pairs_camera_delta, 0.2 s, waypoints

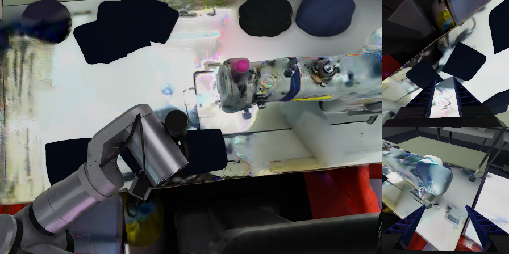R 662 -72 666, -49 -59 64, 81 -58 8, 103. L -71 62 746, -5 17 98, -90 -44 3, 46. Camera 841, 4 -14 -99

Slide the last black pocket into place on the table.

L: position x=-7 y=+3 z=+6 rotation rx=-1.4 ry=+1.4 rz=+9.4 grip=+1
